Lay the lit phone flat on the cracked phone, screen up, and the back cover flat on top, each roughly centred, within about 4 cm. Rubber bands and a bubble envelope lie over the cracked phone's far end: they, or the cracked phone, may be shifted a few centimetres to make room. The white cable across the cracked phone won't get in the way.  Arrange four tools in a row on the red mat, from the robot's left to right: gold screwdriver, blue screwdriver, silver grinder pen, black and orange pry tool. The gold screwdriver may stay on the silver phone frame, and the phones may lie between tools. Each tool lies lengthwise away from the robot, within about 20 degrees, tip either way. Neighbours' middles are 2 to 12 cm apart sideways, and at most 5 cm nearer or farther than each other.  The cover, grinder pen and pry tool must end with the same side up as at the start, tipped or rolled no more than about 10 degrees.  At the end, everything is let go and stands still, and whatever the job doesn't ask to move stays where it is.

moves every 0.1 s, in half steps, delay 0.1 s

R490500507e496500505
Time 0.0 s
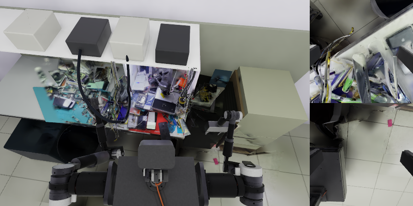C559 R606798364499600501600501499082e616784302 L397797383499600498426501567082e425775318

R457504525502498503500e481498515 L502504496
R415506546505496507500e467494530 L504504495
R375508562503494508500e454488546 L503504498
R343504572504494509500e442480560
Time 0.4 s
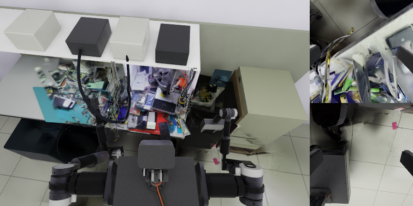C559 R592799373495600502600505500082e611782307 L397797383499600498426501567082e425775318

R315500574506494508500e433472568
R295498568505494507500e425464574
R284494556505496504500e420454577
R283494545507498500500e418446576
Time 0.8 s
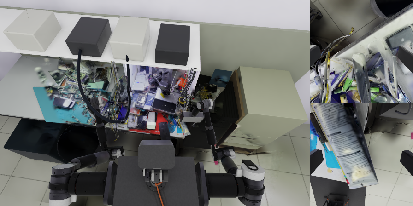C559 R551800388490599505599510501082e597775322 L397797383499600498426501567082e425775318

R294496532509500496500e419438570
R313500522510504493500e421434564
R340504518512506492500e426430558
R367506519515510490500e432432549
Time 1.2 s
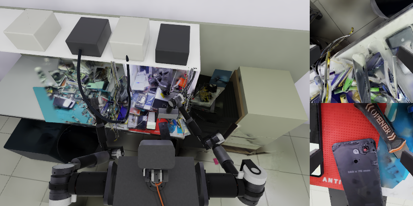C559 R512800394494599511600507497082e582762335 L397797383499600498425501567082e425775318

R395508521516512489500e438434540
R421508523515512490500e447440532
R443504522514510493500e457450522
R460500520513508494500e469464514
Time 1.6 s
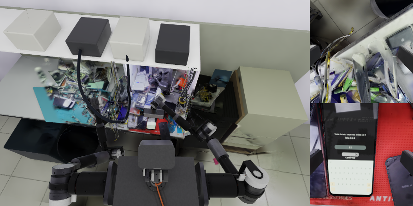C559 R496802400502598521599501487082e572750343 L397797383499600498425501567082e425775318

R476500511509504496500e478478508
R488500504e491492501
R493500497
R493500497
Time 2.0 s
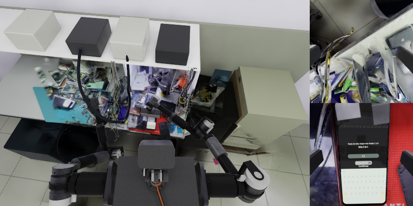C559 R493802401504597525599500484082e569747344 L397797383499600498425501567082e425775318

R493500497
R493500497
R496500498
hold
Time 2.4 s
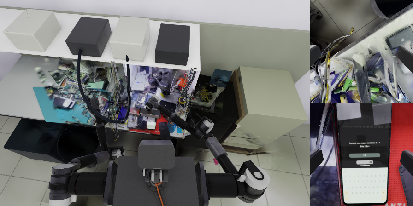C559 R493802401504597525599500485082e568747344 L397797383499600498425501567082e425775318

hold
R503512501
R506524501500498500500
R506528501
R506528501498496501500e491532472
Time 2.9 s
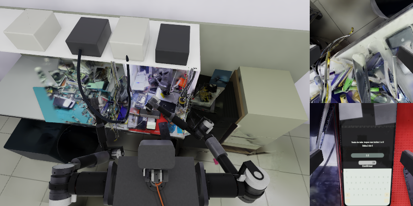C559 R492805401503597525599501486082e568749343 L397797383499600498425501567082e425775318

R504522499e487532470
R500522493
R502518499
R506516498
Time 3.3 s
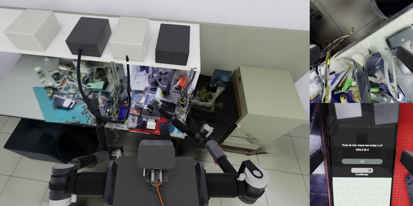C559 R494810401503597525599501487082e568753339 L397797383499600498425501567082e425775318

R512516499
R510510500e498514487
R511504498e498514487
R513504494
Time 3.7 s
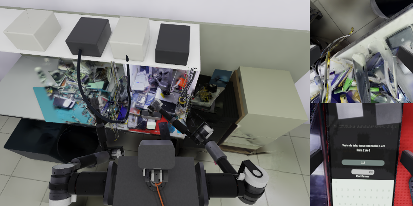C559 R494811401501597526599502488082e569755338 L397797383499600498425501567082e425775318

R515502497
R516502499
R514502500
R509498499
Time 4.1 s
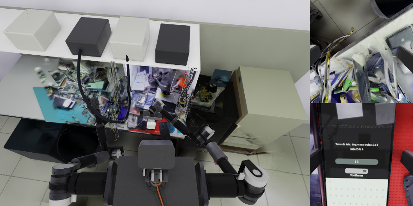C559 R496811401500597526599503488083e570757337 L397797383499600498425501567082e425775318

R504492499
R500494500e488502494
R497498502e484502491
R493500500
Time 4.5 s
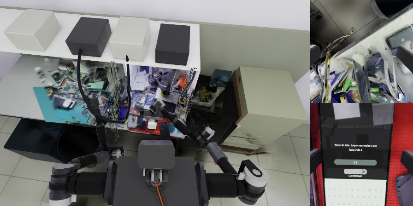C559 R498810401502597525599501488083e570757337 L397797383499600498425501567082e425775318

R493500500
R494500499
R494498499
R493500500
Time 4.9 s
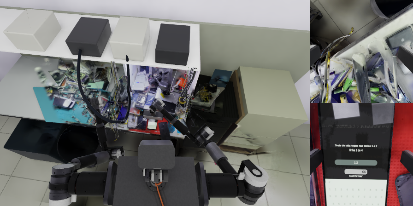C559 R497810401503597525599500487082e569757337 L397797383499600498425501567082e425775318

R496500501
R500500500
R500504500
R500506500
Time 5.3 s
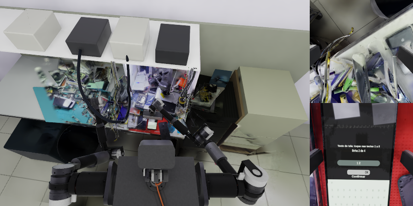C559 R497811401503597525599500487082e568757336 L397797383499600498425501567082e425775318

R500504500
R500504500e492506491
R500504500e492506491
R499506498
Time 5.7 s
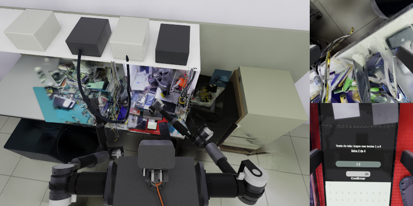C559 R497812401503597525599500487082e568757336 L397797383499600498425501567082e425775318

R500504500
hold
hold
hold
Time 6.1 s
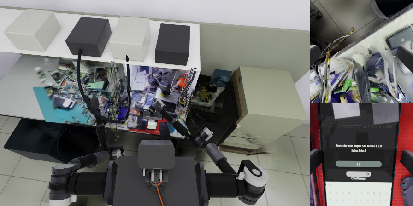C559 R497812401503597525599500487082e568758335 L397797383499600498425501567082e425775318

hold
R500500500500500500485
R499500498500500500485
R500502500500500500492
R500500500500500500492
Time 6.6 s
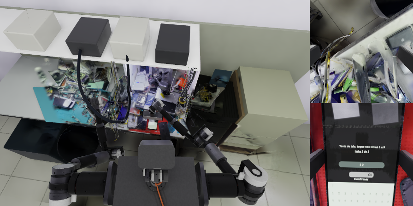C559 R497812401503597525599500487075e568758335 L397797383499600498425501567082e425775318

R500500500499500498492
R501490497
R498480494
R496476488
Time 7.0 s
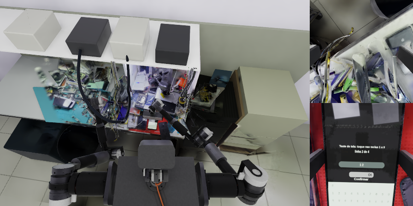C559 R497811401504597525599499487075e567757335 L397797383499600498425501567082e425775318

R494476480
R495486489
R496496498
hold
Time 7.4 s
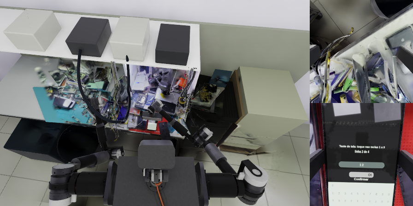C559 R496808398504597524599499488075e567757335 L397797383499600498425501567082e425775318

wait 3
R488498494
R479498488
R475500485
R475500485
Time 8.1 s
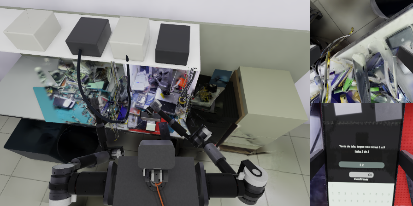C559 R492808396503597524599500487075e565757334 L397797383499600498425501567082e425775318

R482500491
R482500491
R477498487
R475498485
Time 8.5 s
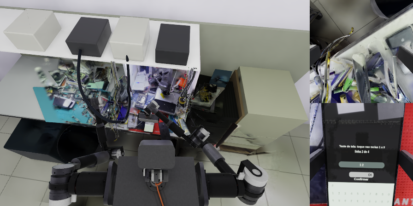C559 R488808393504597523599499487075e561756333 L397797383499600498425501567082e425775318

R474500487
R482500491
R480500492501498502490
R475502495502496503490
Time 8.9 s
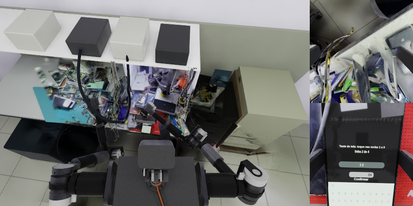C559 R484808391503597524599500488075e558755332 L397797383499600498425501567082e425775318

R472502495501494502490
R474502494501494502490
R474502494501494502490
R477502494
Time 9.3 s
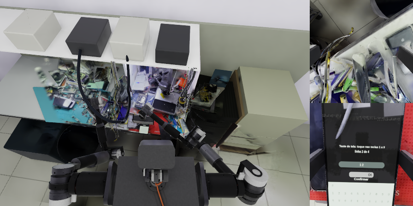C559 R479809390501597525600501491075e556755331 L397797383499600498425501567082e425775318

R478502496499496503490
R481502496
R485502496501498502490
R486500497
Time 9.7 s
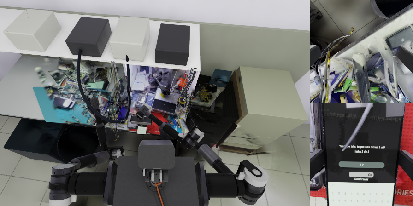C559 R474810390499597526600503494075e553753331 L397797383499600498425501567082e425775318

R494504502
R500508507
R501506509
R502502511
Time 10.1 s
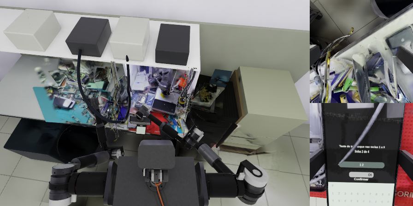C559 R473810391498597526600504494075e553753331 L397797383499600498425501567082e425775318

R502500511
R501500509
R501500509
R501500509
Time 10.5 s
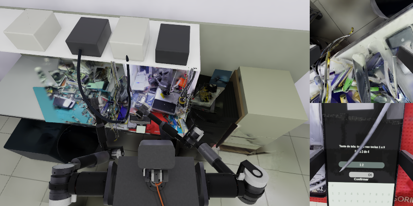C559 R473810392498597526600504494075e553751332 L397797383499600498425501567082e425775318

R503500508
R502500506
R501502504
R501500504
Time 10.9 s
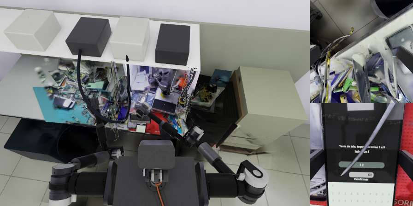C559 R473810393498597526600504494075e553750333 L397797383499600498425501567082e425775318

R502500506
R500500507
R501500504
R502500506
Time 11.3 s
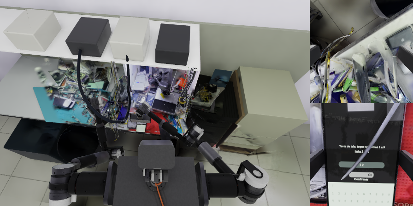C559 R473810394498597526600504495075e553749334 L397797383499600498425501567082e425775318

R501502504
R501500504
R502500506
R502500506
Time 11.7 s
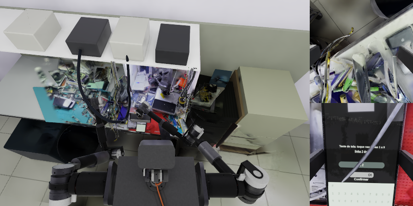C559 R473810395498597526600504495075e553749335 L397797383499600498425501567082e425775318

hold
hold
hold
hold
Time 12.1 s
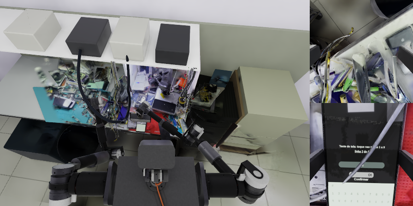C559 R473810395498597526600504495075e553748335 L397797383499600498425501567082e425775318

hold
hold
R500500500500498500514
R500500500500498500508
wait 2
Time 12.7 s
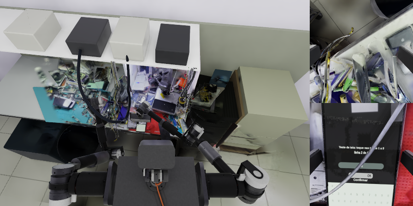C559 R473810396498597526600504495083e553748335 L397797383499600498425501567082e425775318

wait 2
R500470500
R500440500
R499460503
R499488503
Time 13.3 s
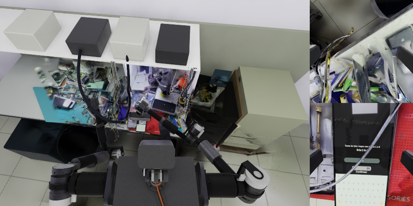C559 R473802396497596527600504496083e553746336 L397797383499600498425501567082e425775318

hold
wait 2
R504502499e503502501
R517502496498498501500e517514500
R534502489498494501500e537528501
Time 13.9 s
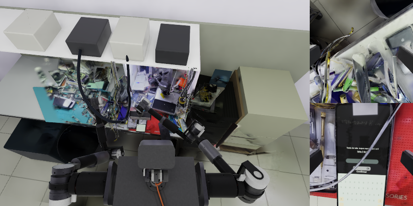C559 R474802396497596526600504496083e556748337 L397797383499600498425501567082e425775318

R554504483498490501500e558542499
R572506477498488501500e573552496
R588510469497488499500e584558488
R597510460499488498500e590562482
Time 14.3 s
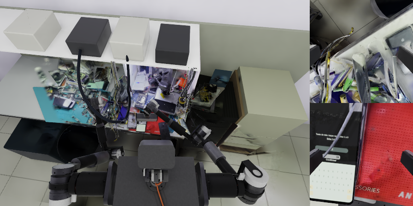C559 R488803391495597525600504505083e569757336 L397797383499600498425501567082e425775318

R600510455501488497500e591560474
R604512450501488497500e592556468
R596510449502488496500e587548467
R584508452502490496500e572538467
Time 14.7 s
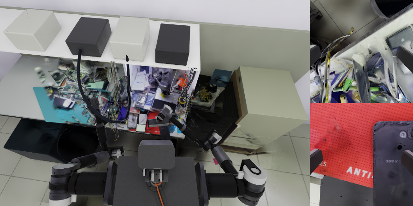C559 R509804380495597525599502515083e586768331 L397797383499600498425501567082e425775318

R563506461501492497500e554528473
R537504477e532516483
R514502493e513506494
hold
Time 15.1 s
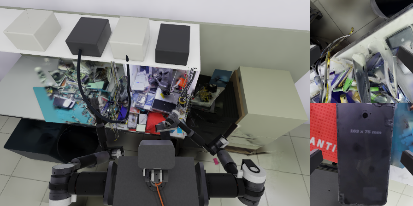C559 R518805375496597525598500518083e595772327 L397797383499600498425501567082e425775318

hold
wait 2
R500506500
R499512503
R499512503501500502500
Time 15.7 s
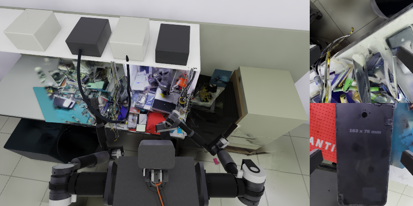C559 R518806375495597525598501518083e595773326 L397797383499600498425501567082e425775318

R501510502
R501510502
R499508503
R501508502
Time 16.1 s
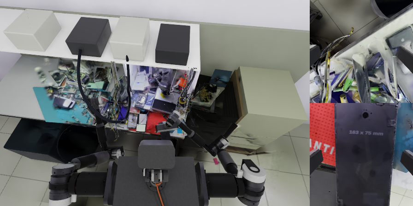C559 R518808375494597525598502518083e596773325 L397797383499600498425501567082e425775318

R500508500
R500506500
R500506500
R500506500
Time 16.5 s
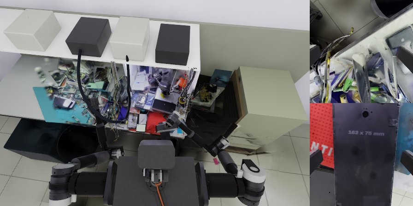C559 R518809375494597525598502518083e596774325 L397797383499600498425501567082e425775318

R500506500
R500504500
R500504500
R500504500
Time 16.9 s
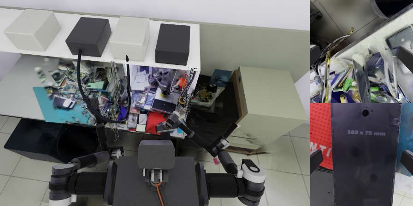C559 R518810375494597525598502518083e597774324 L397797383499600498425501567082e425775318

R500506500
R500506500
R502504499
R500504500
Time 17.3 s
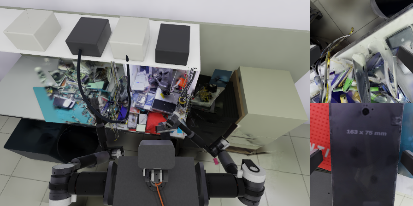C559 R518811375494597525598501518083e597774324 L397797383499600498425501567082e425775318

R500506500
R500506500
hold
hold
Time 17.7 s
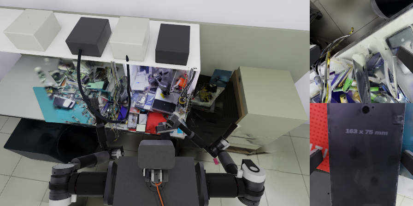C559 R518812375494597525598501518083e597775324 L397797383499600498425501567082e425775318

hold
hold
hold
R500504500
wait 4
R500500500501500502481
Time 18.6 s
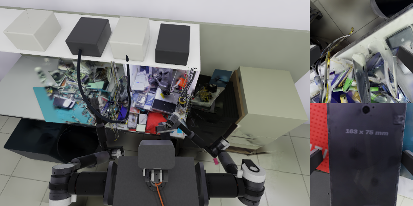C559 R518812376494597525598502518083e597775323 L397797383499600498425501567082e425775318

R500500500501500502481
R502500499500500500492
R502500499499500498492
R500502500500500500492
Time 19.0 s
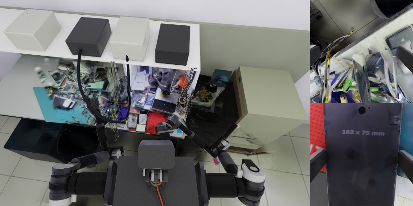C559 R518812376493596525598502518072e598775323 L397797383499600498425501567082e425775318

R494496499
R492490496
R482458498
R473430504
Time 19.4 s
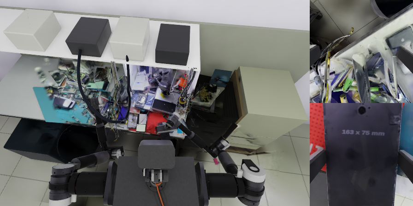C559 R518810374495597525598500518072e596774324 L397797383499600498425501567082e425775318

R480450506
R492484503
hold
hold
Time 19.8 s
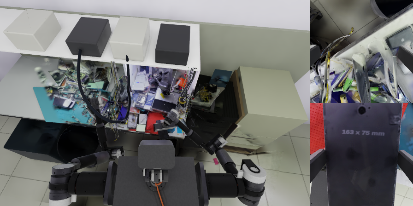C559 R514803376493596526598502519072e591771328 L397797383499600498425501567082e425775318

hold
R491500504498502501490e491496504
R469502514498504501490e474488511
R442504528497508502490e451476521
R418502537497510502490e432462528
R403500540498512501490e417452531
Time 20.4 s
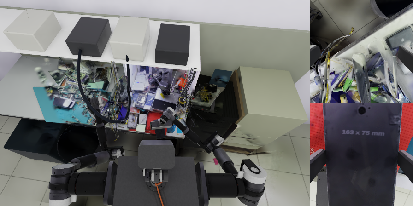C559 R504805381494597523599503512072e583767331 L397797383499600498425501567082e425775318

R398502539498514501490e407444527
R398502536499516498490e405440521
R407502530501516497490e406436516
R419500524503514498490e418442508
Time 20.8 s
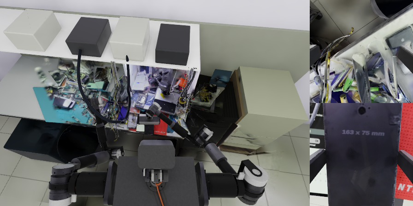C559 R483806389497597523600503500072e565756335 L397797383499600498425501567082e425775318

R441502521502512496490e433450502
R454498515503508498490e446460499
R476496507503506498490e470478499
R489498502e487490499
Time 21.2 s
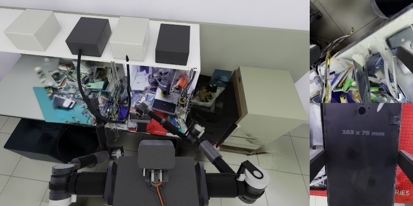C559 R473806391500597524600502493072e554747337 L397797383499600498425501567082e425775318

R501496509e488508486
Re487522475
Re486526473
Re485526471
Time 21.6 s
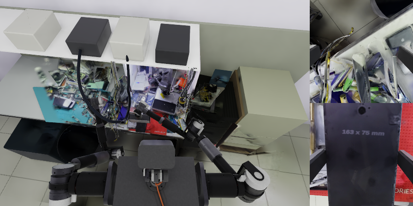C559 R473806392501597526600501493072e554743339 L397797383499600498425501567082e425775318

Re485526471
R500502500
R501504502
R501504502
R501504502e497510492
R499504503e497508492
R498504501
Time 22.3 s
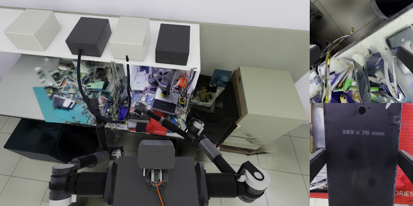C559 R473807392501597525600501493072e554743339 L397797383499600498425501567082e425775318

R502504503e498508494
R502504503e498512489
R498506501
R498506501
